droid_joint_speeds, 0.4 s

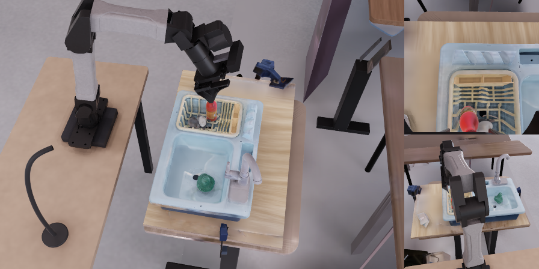R joints 9 98 89 -52 4 8, 384 54 128, 48 0 -88, 0 -100 0, 50. Camera 515 -785 1109, -11 57 -81, 98 18 0

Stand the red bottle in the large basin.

[0.00, 0.01, 0.01, -0.01, 0.00, 0.00, 0.43]
